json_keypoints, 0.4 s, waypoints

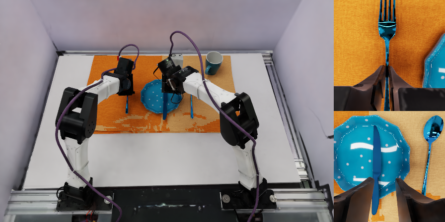R 450 -24 109, 62 4 -78, -1 -100 -6, 34. L 481 181 42, 58 3 -82, 4 -100 -1, 5. Camera -168 11 964, 51 -1 -86, -1 -100 1
{"right": {"points": [375.5, -28.5, 203.4, 450.0, 3.0, 110.8, 449.7, -50.5, 107.9]}, "left": {"points": [412.0, 177.0, 139.8, 481.6, 168.6, 41.6, 480.7, 193.1, 41.9]}}

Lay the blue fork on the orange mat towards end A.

{"right": {"points": [362.6, 4.1, 197.9, 431.6, 27.7, 98.9, 429.1, -26.5, 99.0]}, "left": {"points": [409.4, 181.8, 124.5, 478.8, 172.8, 26.5, 478.6, 192.8, 26.5]}}
